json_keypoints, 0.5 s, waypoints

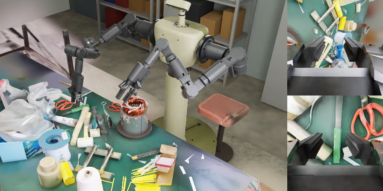R 550 -384 66, 21 -4 -98, -22 -98 0, 51. L 563 61 319, 63 -22 -74, 74 -10 66, 42. Camera 1495 1055 1265, -61 -55 -56, -67 74 0
{"right": {"points": [524.8, -378.6, 182.9, 558.0, -349.3, 65.9, 542.8, -418.4, 65.6]}, "left": {"points": [487.4, 86.9, 408.7, 586.3, 57.3, 340.1, 540.0, 63.8, 298.8]}}

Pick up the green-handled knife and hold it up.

{"right": {"points": [521.9, -386.3, 156.4, 554.4, -362.0, 39.4, 540.4, -422.2, 39.3]}, "left": {"points": [487.4, 86.9, 408.7, 586.7, 57.3, 340.4, 539.8, 63.9, 298.6]}}
